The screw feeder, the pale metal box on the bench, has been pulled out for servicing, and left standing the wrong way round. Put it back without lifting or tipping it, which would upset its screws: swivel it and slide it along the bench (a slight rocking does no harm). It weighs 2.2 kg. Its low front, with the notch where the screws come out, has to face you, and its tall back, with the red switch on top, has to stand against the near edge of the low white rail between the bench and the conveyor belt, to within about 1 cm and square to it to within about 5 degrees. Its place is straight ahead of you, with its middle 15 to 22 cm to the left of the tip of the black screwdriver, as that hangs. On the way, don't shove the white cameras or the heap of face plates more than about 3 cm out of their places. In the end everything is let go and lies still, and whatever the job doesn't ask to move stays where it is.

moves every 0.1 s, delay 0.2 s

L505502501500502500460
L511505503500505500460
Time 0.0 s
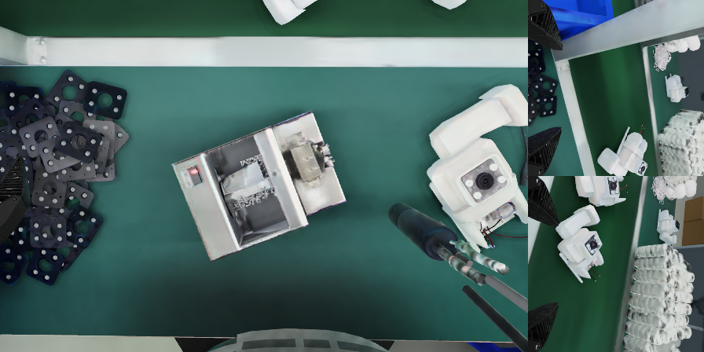C595 R589648277480560578597500525092e577637160 L422649251523560577596499472093e429607121

L514507503501506500460e479486498
L514508503501506500460e476482498
L509508499499504500460
L510506500499504500460
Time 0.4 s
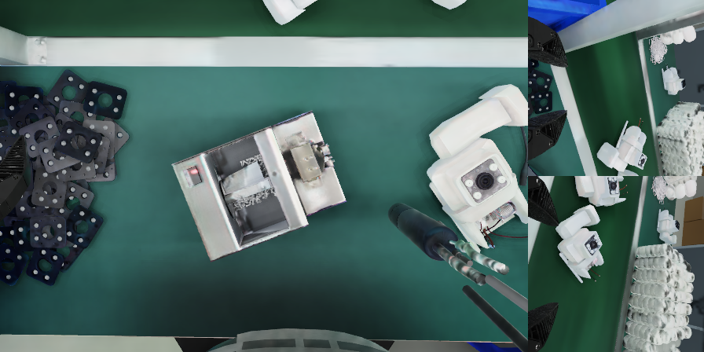C595 R589648277480560578597500525092e577637160 L425650252526558577595500468055e426606121

L512506502500505500469e481492504
L514507503500506500484e478490505
L514509502499506500500
L514507503500506499500
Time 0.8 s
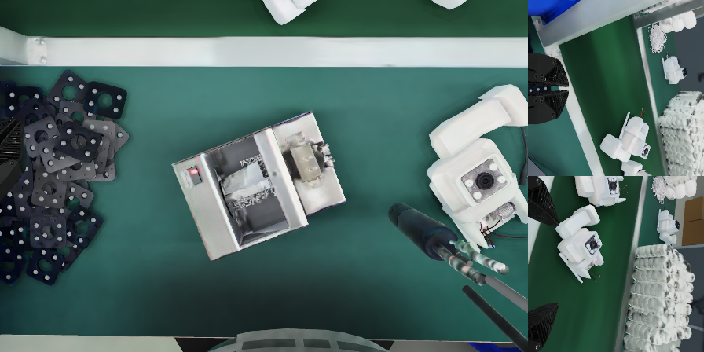C595 R589648277480560578597500525092e577637160 L430653253532558575592500461002e419602122

L513506503501506500500
L510505502500505500500
L511505503500505500500e487499508
L512506504500505500500
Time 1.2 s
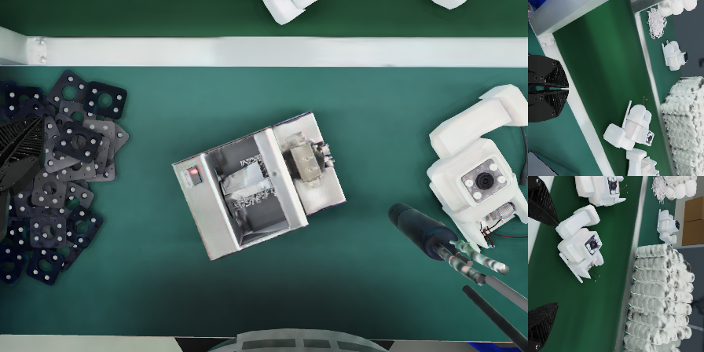C595 R589648277480560578597500525092e577637160 L435655254538558572589500454000e413601124

L515507503500506499500
L514507504500506500500
L514507503500506500500
L514506503501506500500
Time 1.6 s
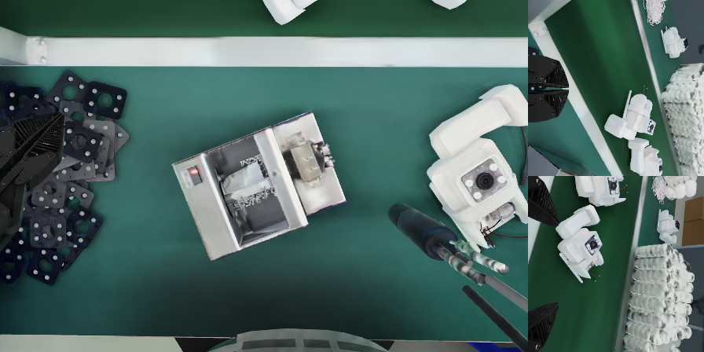C595 R589648277480560578597500525092e577637160 L440657255543558569585499448000e409601127

L511505503500505500500
L511506503500505500500
L512506503500505500500
L514507503500506500500
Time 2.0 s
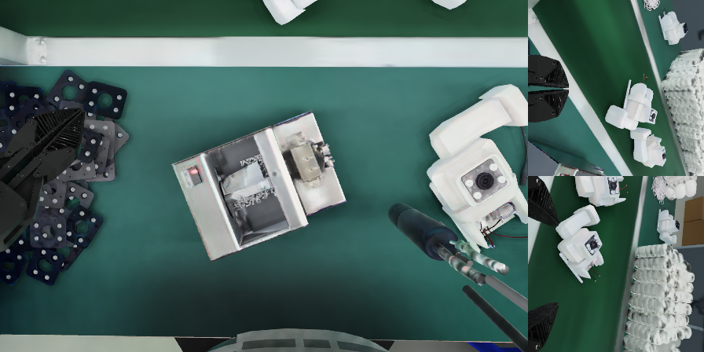C595 R589648277480560578597500525092e577637160 L445660256548558566581500441000e405603131

L514506504500506500500
L514506504500506499500
L514507503500506499500
L512507503501505500500
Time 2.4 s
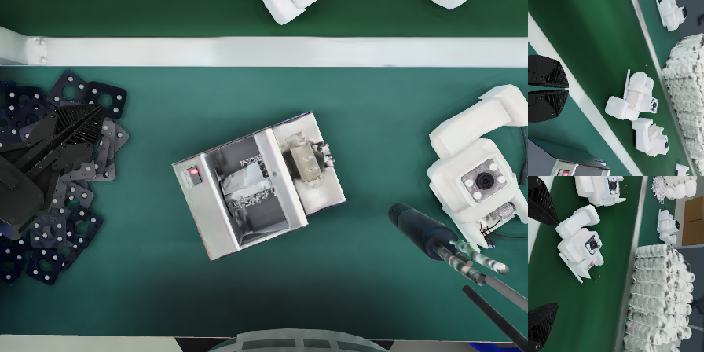C595 R589648277480560578597500525092e577637160 L450662258553558562576500435000e402605136

L513506503501505500500
L513507503500505500500e489502515
L513507504500506500500e489503516
L513507504500506500500
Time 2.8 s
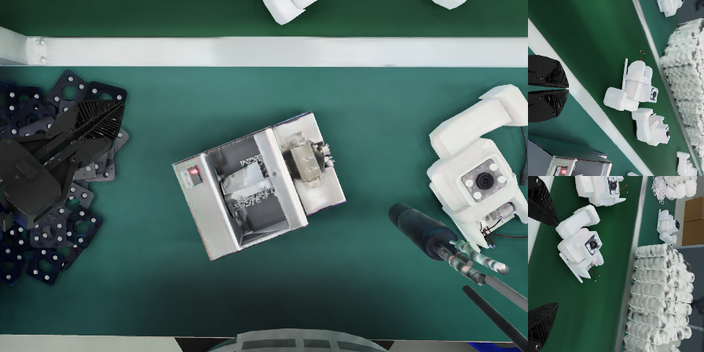C595 R589648277480560578597500525092e577637160 L455665259558557558571500429000e399606141

L514506504500505500500
L514506503500505500500
L513507503500506500500
L513508503501506500500
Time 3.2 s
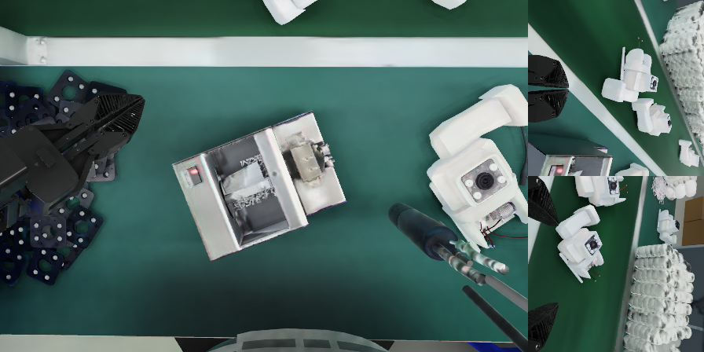C595 R589648277480560578597500525092e577637160 L461667260562557554565500424000e396608147

L513507503501505500500
L514507502500505499500
L513507503500506499500
L513508504500506500500
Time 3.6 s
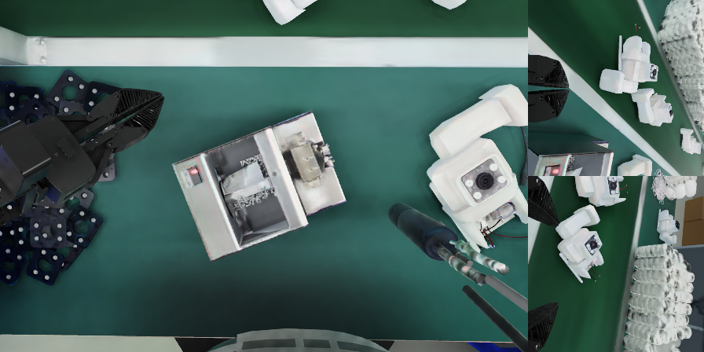C595 R589648277480560578597500525092e577637160 L465670261566557550560500420000e394610151

L513507504500505500500
L513507503501505500500
L508505502501504500500
L508505501500504500500
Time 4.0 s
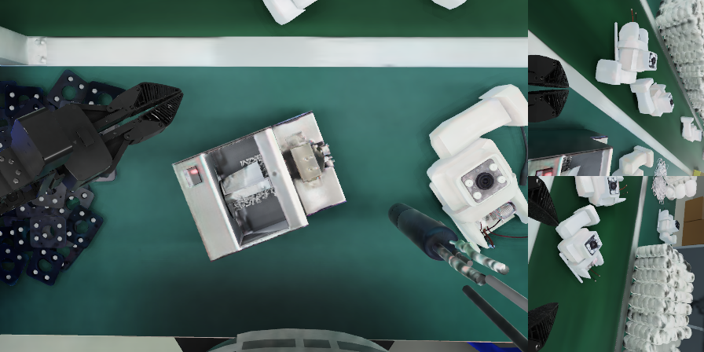C595 R589648277480560578597500525092e577637160 L471673263570556544553500415000e393613158

L510506502500504500500
L513507503500505499500
L513508503500506499500
L512508504501505500500
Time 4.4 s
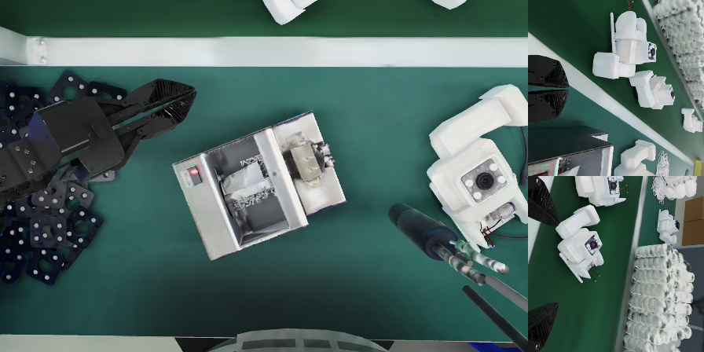C595 R589648277480560578597500525092e577637160 L475675263573555540548500412000e393615162

L512507503501505500500
L513507502500505499500
L509505502500503499500
L509505502500503499500
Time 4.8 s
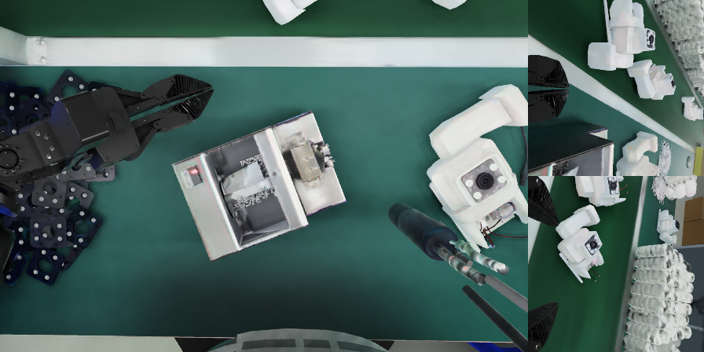C595 R589648277480560578597500525092e577637160 L480678264576555535542500409000e394618167

L511506502500505499500
L513507503501506499500
L513508504501505499500
L513508503500505499500
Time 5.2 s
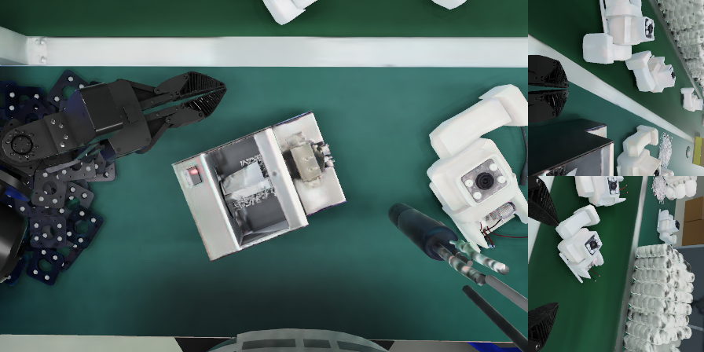C595 R589648277480560578597500525092e577637160 L483680265579554531537499407000e396620171

L513508503500505499500
L513507503501505499500
L513508502500505499500
L513508502500505499500
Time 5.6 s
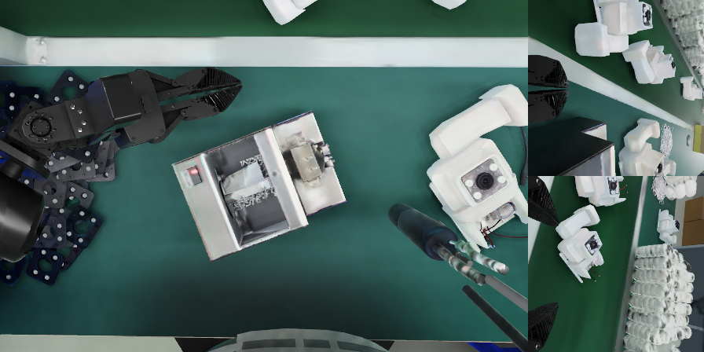C595 R589648277480560578597500525092e577637160 L488684266581553525530500405000e399624176

L513508503501506499500
L513508502500506499500
L513509503500505499500
L513508503501505499500
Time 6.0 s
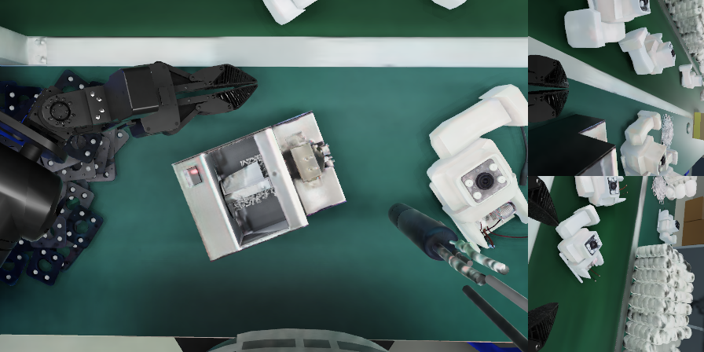C595 R589648277480560578597500525092e577637160 L494687267584551518521500402000e402627181

L511506502500505499500
L510506501500505499500
L511507502500505499500
L511508501500505499500
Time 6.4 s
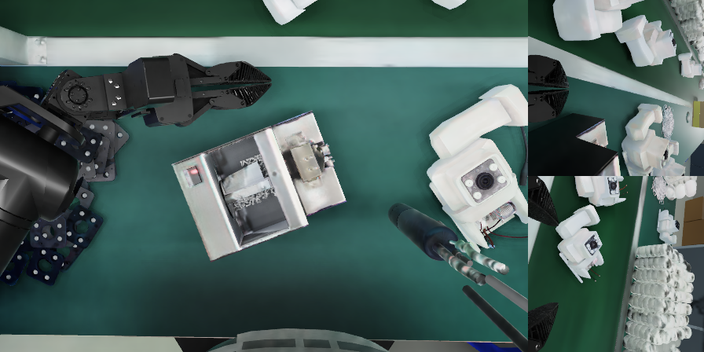C595 R589648277480560578597500525092e577637160 L498690267586550512514500401000e406630186

L510507502500505499500
L509506501500504499500
L508505502500504499500
L508505501500504500500
